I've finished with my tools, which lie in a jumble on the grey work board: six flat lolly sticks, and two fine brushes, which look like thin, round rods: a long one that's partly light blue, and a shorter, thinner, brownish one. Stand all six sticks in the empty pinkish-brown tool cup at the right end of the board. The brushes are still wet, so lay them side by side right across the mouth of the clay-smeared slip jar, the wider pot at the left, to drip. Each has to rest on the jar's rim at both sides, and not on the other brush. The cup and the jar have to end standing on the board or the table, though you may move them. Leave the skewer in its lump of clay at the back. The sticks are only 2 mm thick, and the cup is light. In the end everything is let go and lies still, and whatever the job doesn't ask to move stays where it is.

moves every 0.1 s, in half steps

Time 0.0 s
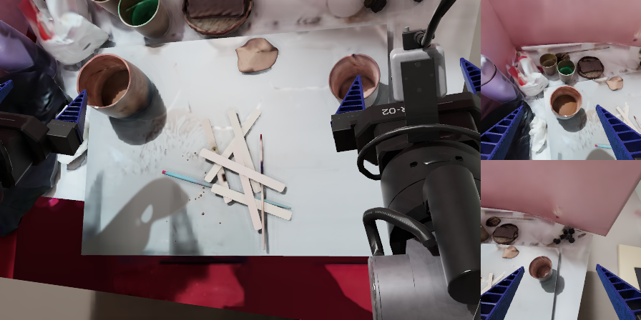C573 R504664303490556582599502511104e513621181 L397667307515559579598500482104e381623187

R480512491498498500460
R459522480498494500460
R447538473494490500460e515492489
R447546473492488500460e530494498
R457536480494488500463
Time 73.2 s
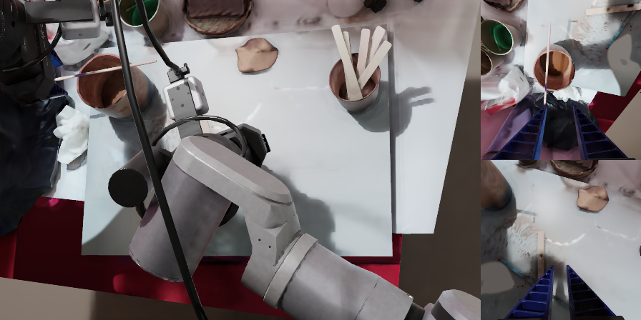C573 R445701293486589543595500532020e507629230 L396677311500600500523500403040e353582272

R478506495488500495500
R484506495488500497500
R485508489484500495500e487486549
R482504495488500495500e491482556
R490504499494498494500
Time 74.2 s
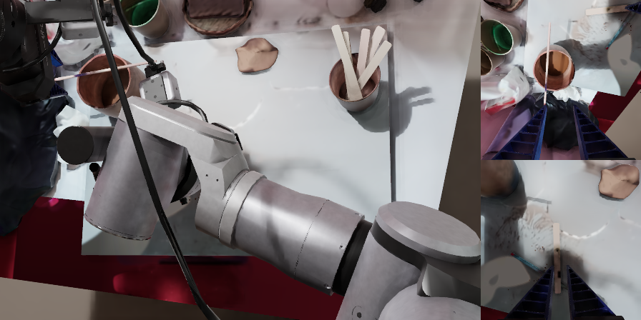C573 R438704290491596527595500531020e500624246 L396677311500600500523500403040e353582272

R492504498
R494500498
Re505494510
Re505494510
hold
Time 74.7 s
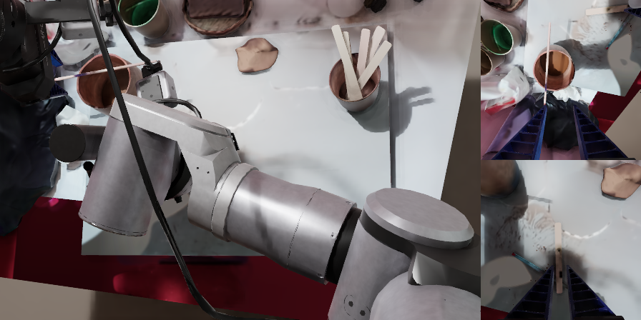C573 R438704290492596526595499531020e499623248 L396677311500600500523500403040e353582272

hold
hold
hold
hold
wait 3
R500520500497496510500
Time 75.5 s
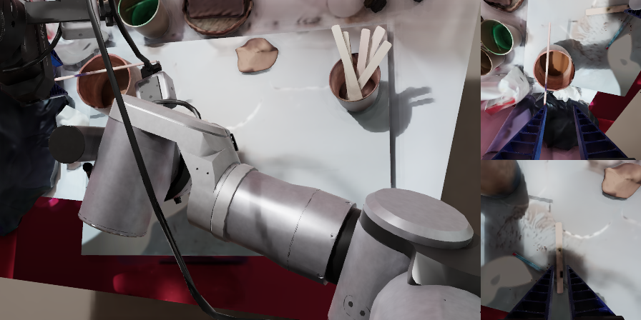C573 R437704290490596526595501532020e499623248 L396677311500600500523500403040e353582272

R498538500493494518500
R508542498496498508500
R506534500
R500524498e499492516
R502518498e503488522
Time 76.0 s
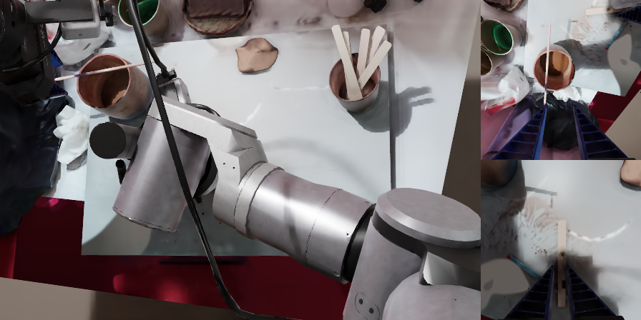C573 R436712290483596524594508534020e501623248 L396677311500600500523500403040e353582272

R504510504
R504508500
R502504500500500500480
R502504498498500500480
R502502498498500500491
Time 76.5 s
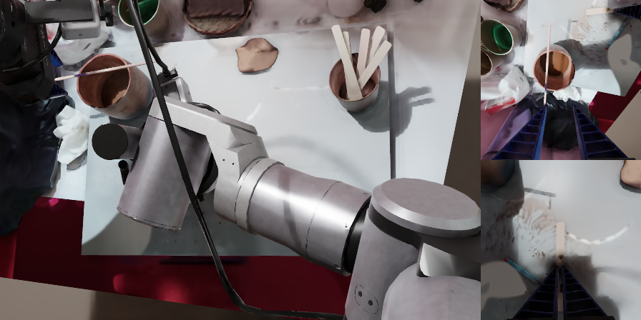C573 R437713290484596524594508534008e501622250 L396677311500600500523500403040e353582272

R502502498500500500493
R502502498500500500493
R502502498500500500493
R502502498
hold
R502492498e507490518
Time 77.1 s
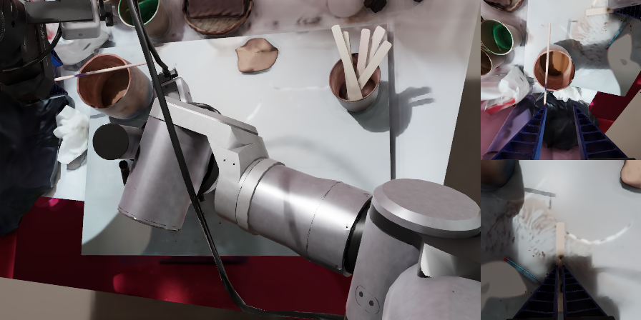C573 R437713290483596524594508534008e502622250 L396677311500600500523500403040e353582272

R502480498e513486523
R510464509512506501493
R513456513522512505493
R533454512526514505493
R549452519528516506493
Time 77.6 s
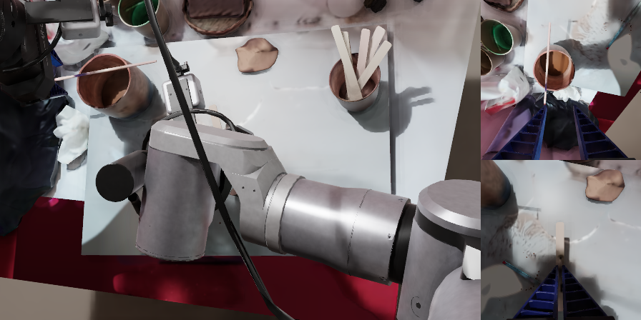C573 R444704294485590540597505525008e512622248 L396677311500600500523500403040e353582272

R555456521528516506493
R553462519526516505493
R539474512518512503493
R539474514520512501493
R549466521526516501493
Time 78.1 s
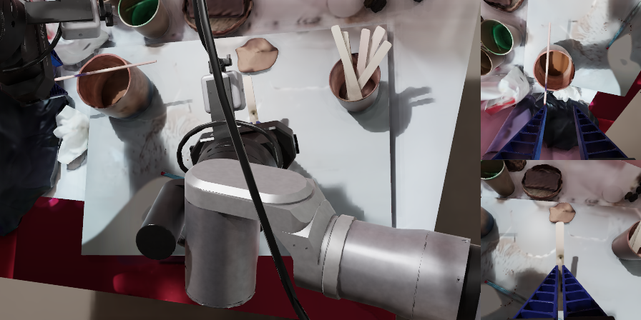C573 R457695299490579561599503512008e523623241 L396677311500600500523500403040e353582272

R541476512520514501493
R541474514520514501493
R551466521526516501493
R543474514520512499493
R539472512520514499493
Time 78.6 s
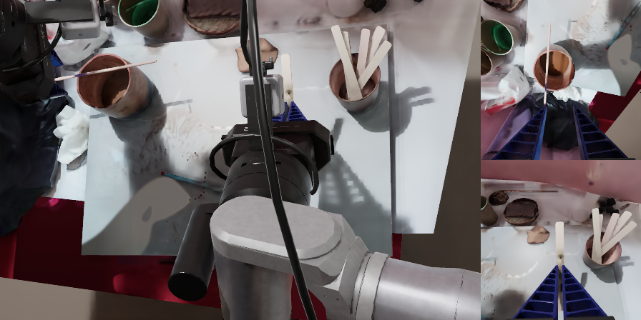C573 R469688304499565576600501500008e529623234 L396677311500600500523500403040e353582272

R547460521528520500493
R547464517530520496493e496512462
R541466512528520496493e486514465
R532472508524520495493
R524474509524518495493
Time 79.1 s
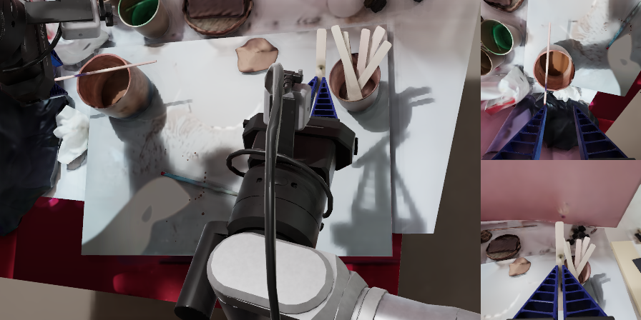C573 R479679308516543589598500482008e527626227 L396677311500600500523500403040e353582272

R510488505514508497493
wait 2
R498496502
R498496502
hold
R515496515510500499493
R532496530520500497493
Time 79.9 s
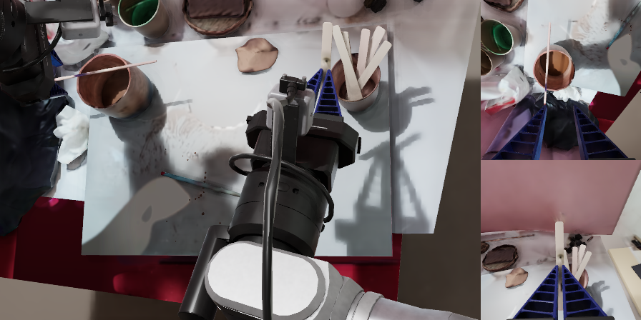C573 R482678310519534592598501480007e525626227 L396677311500600500523500403040e353582272

R544502534522500493493
R542502534522500493493
R527512527520500495493
R513524521516500495493
R502544508512500495493
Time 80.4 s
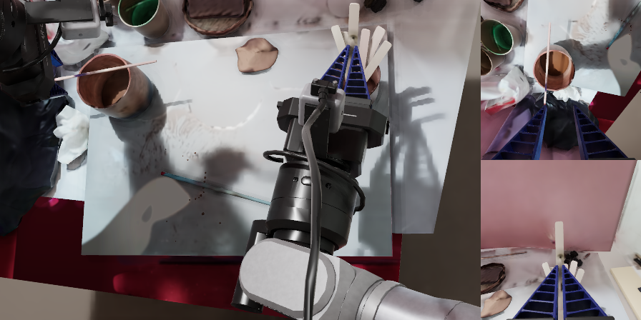C573 R489681317520516597598502480007e523627229 L396677311500600500523500403040e353583272

R502560500510500495493
R500558496504500496493
R504548496
R502528498500500498514 L519506487500502500480
R502514498500498496514 L538512472500504500480
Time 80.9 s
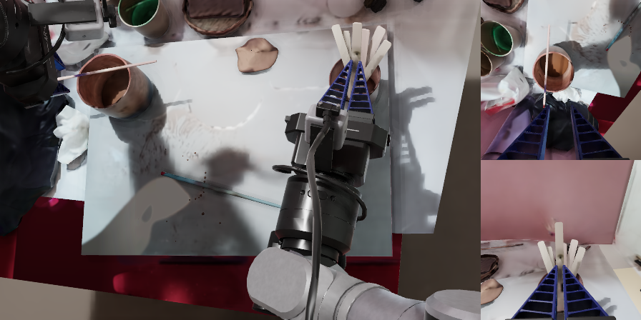C573 R489692316520512597598501479014e512629229 L398677310500600500523500403027e354583272

R500502498500498498511 L552522459500506500488
R496498496 L554530457500508500500
R498498496 L542524466498508500500
R505496484484500503519 L538526468498508500500
R511492475470500506519 L544530466500508502500
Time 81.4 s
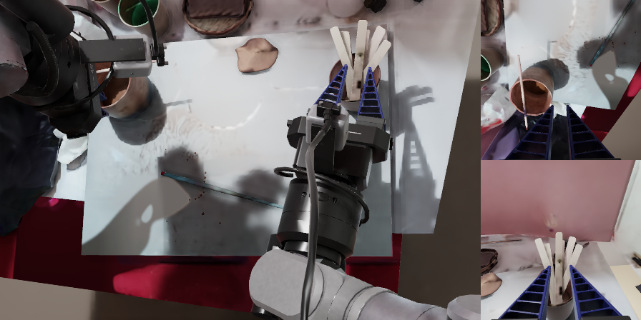C573 R490692314520520596598498480033e518628228 L410684302500600500517500401020e359589274

R505490482479500509511 L536524468500508500500
R511484477477500509500 L534524472500510500500
R528482461466500506500 L542530468500512500500
R538468458465500510500 L548532461498516500500
R540466458467500512500 L540530466498514500500e530534494
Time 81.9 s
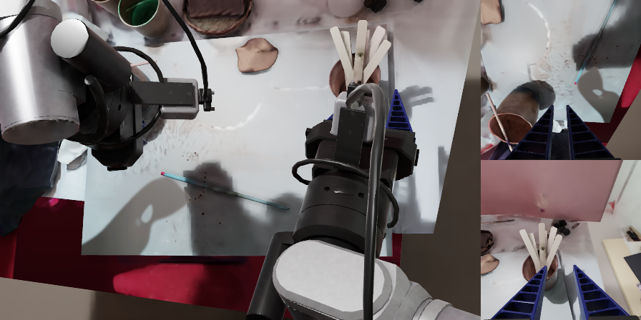C573 R497688305518547586598499480039e537621224 L421690294500600500506500400020e366595274

R529474474480502507500 L525522477500510500500e518526493
R529472478480500507500 L525520479500510500500
R544474466470500508500 L531522478500514500500
R535472480480500505500 L525518479498510500500
R527472481478500507500 L521518481500510500500
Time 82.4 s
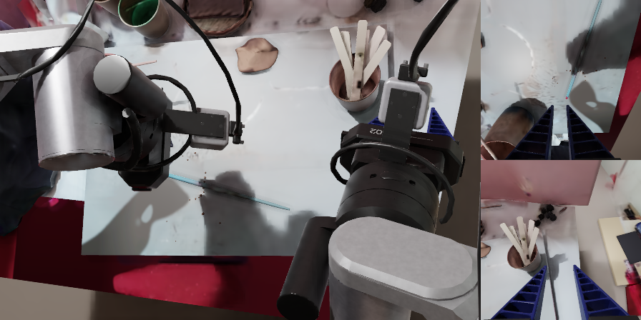C573 R507683297515567573598500480039e552610224 L427695289500600500497500400020e372600273

R540472472466500508500 L529522478500516500500
R541462480468500506500 L534524472498518500500
R531466484468498508500e539440518 L531522476500516500500
R523474487466498508500e529448524 L527520479500516500500
R520476497470500506500 L525518479500514500500
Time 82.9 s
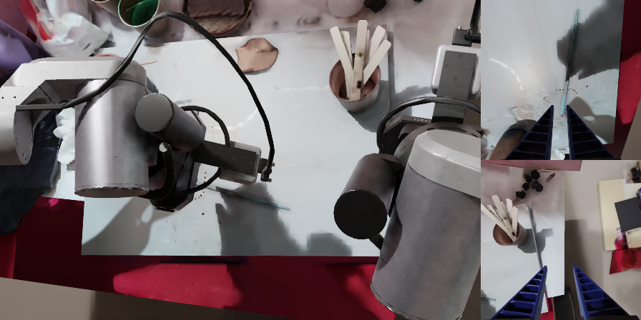C573 R515677289509589545598500480039e562596229 L435701283500600500482500402020e379604273

R512482505484500503500 L513510489500508500500
R508492508 L513508489500508500500
L513510489500508502500
L515508489500506500500
L508506494500506500500
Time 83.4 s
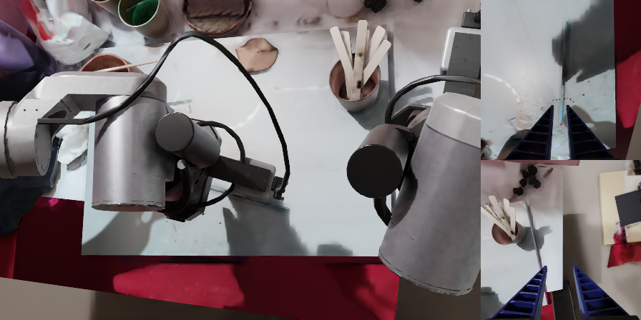C573 R516676290509590542598500480039e563592231 L438703280500600500476500403020e382605273

L508506494
L510506493500504500500
L508504494
L506504494500504500500
L508506494
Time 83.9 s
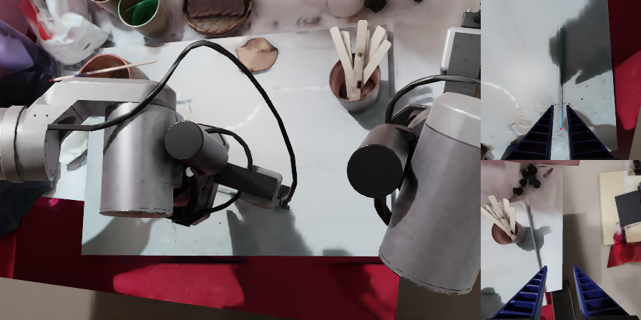C573 R516676290509590542598500480039e563592231 L440704279500600500473500404020e384606272

L508504496
L504502498
hold
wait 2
L500516498500502500500
L500530498
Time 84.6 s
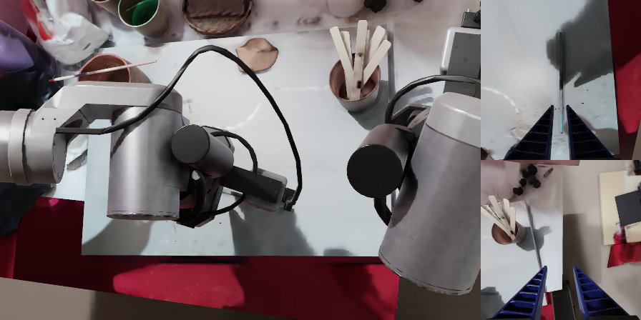C573 R516676290509590542598500480039e563592231 L441706278500600500471500404020e385607272

L496532496500502500500
L498518498
L498514498
L502514500
L498514500
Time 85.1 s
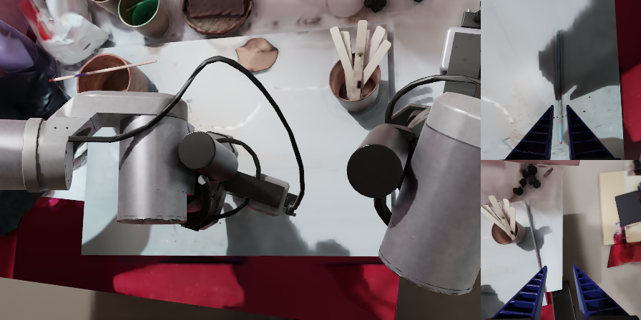C573 R516676290509590542598500480039e563592231 L441711278500600500471500404020e386609270

L500512500
L500510500
L500510500
L498512500
L500508500
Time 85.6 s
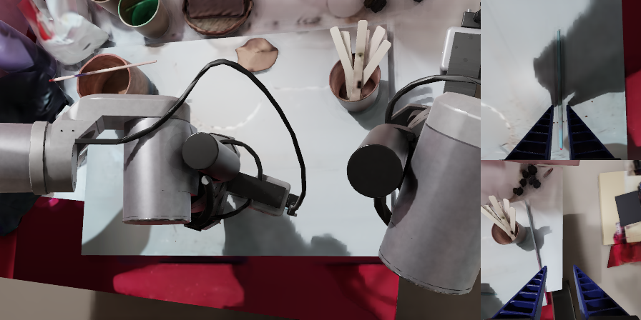C573 R516676290509590542598500480039e563592231 L441713278500600500471500404020e387610269

L500504500
L500504500
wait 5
L500504500
L500504500
L500504500
L500504500
L500504500
L500504500
L500504500
L500504500
L500504500
L500504500
L500504500
L500504500
L500504500
L500504500
L500504500500500500481
L500502500500500500481
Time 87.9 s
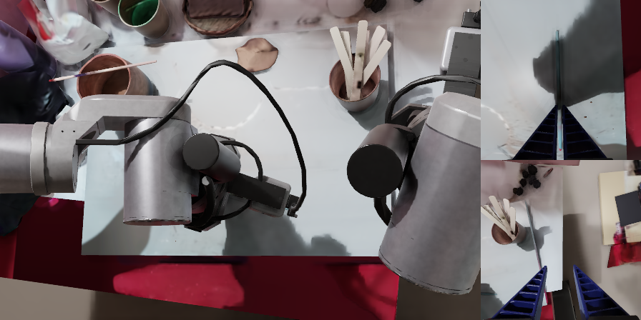C573 R516676290509590542598500480039e563592231 L441714278500600500471500404006e387610269

L498498500500502500492
hold
L498486500
L500476502
L495452510500496500498
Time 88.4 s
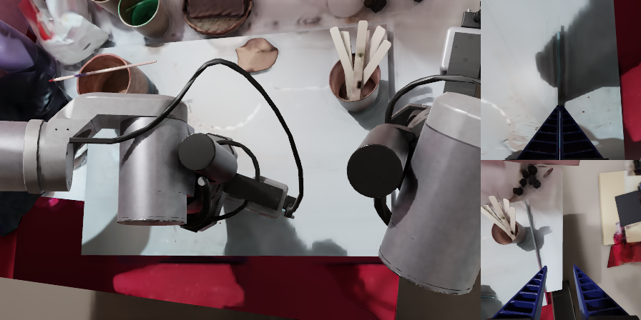C573 R516676290509590542598500480039e563592231 L440710278500600500471500404004e385608270

L489432515500492500498
L466426538502488500498
L445430555500486498498
L441450559500484500498
L451466551502484500498
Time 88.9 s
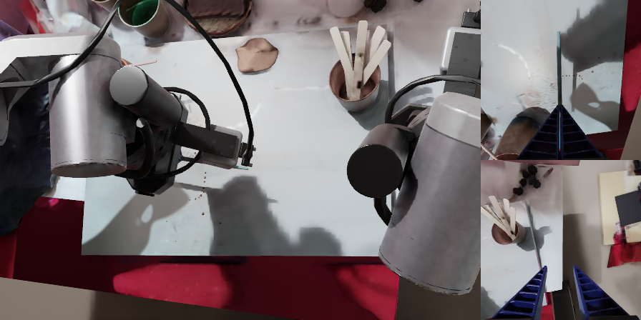C573 R516676290509590542598500480039e563592231 L429695288500600500483500402004e374599275

L453472546502486500498e460484496
L468480532500492498498e472492494
L468484528498490498498
L458480540500486500498
L449476551502484500498
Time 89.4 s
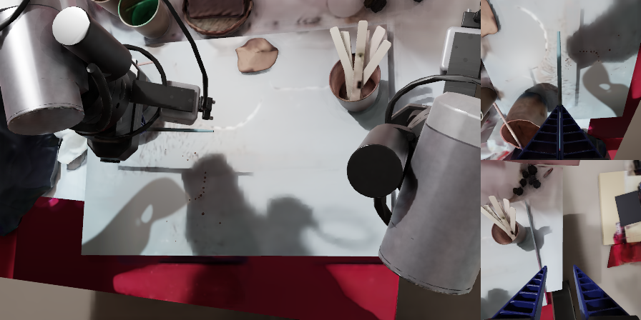C573 R516676290509590542598500480039e563592231 L418690298500600500493500400004e366595274

L468482534502490500498
L472482529500492500498
L475480527500492500498
L470480532502490500498
L479486521500492500498
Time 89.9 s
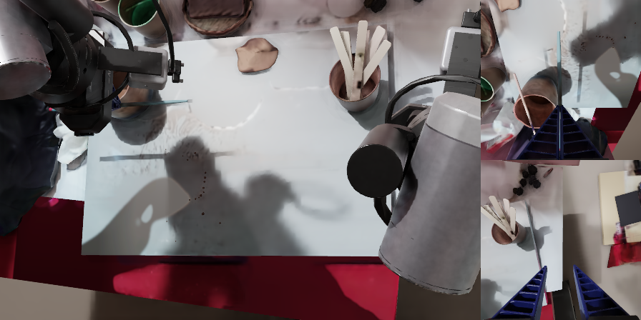C573 R516676290509590542598500480039e563592231 L411686305500600500501500400004e362591274

L483488519500494500498
L481482521500494500498
L473476527500492500498
L481482519
L494492508
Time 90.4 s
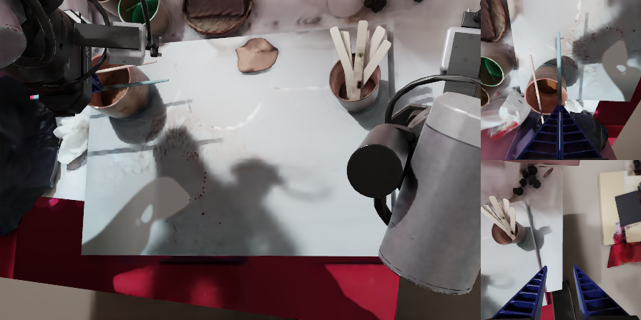C573 R516676290509590542598500480039e563592231 L406682309500600500506500400004e360589274

hold
hold
L489518511500496500498
L479536523500490500498
L481542515500492500498
L490536507
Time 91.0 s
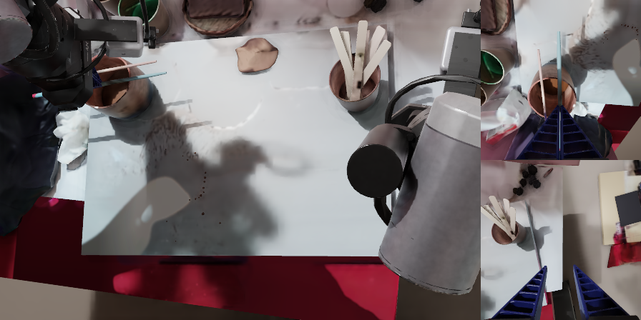C573 R516676290509590542598500480039e563592231 L404688312500600500510500400004e361591274

L496526500
L496518500
L498510500500500500514
L500504498500500500511
L500500498500500500507
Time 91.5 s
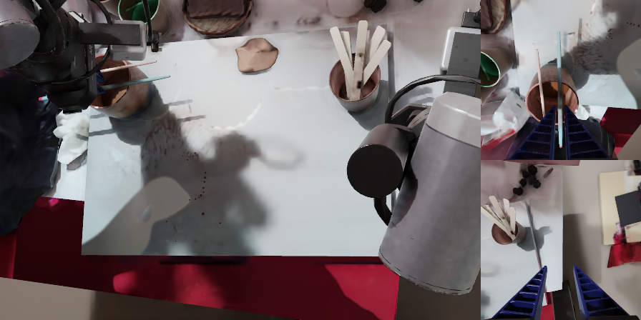C573 R516676290509590542598500480039e563592231 L403691312500600500510500400014e362592273

L500498498
L500486500
L500472500
L502452502500500500537
L502442502500500500537
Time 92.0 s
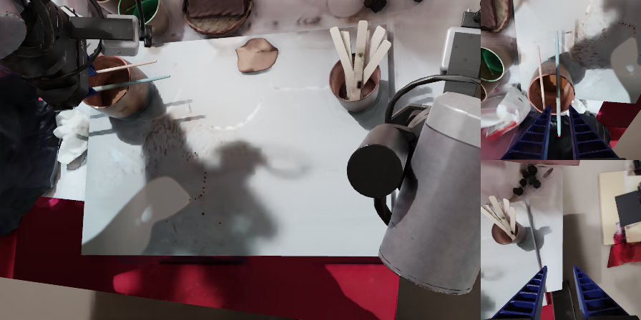C573 R516676290509590542598500480039e563592231 L403684312500600499510499401036e360589274

L502426504502502500524
L502416502502502500505
L504428502
L504444502e488486497
L502472500e494498496
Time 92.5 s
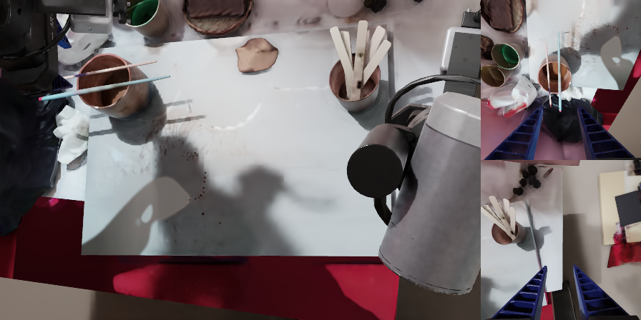C573 R516676290509590542598500480039e563592231 L403668312500600500510500400050e356582274

L502492500
hold
hold
hold
hold
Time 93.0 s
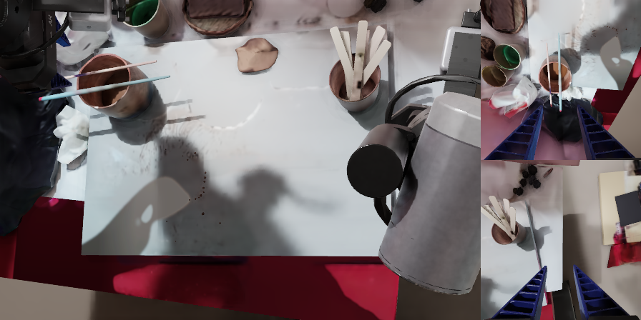C573 R516676290509590542598500480039e563592231 L403667312500600500509500400050e356582274

hold
hold
hold
hold
hold
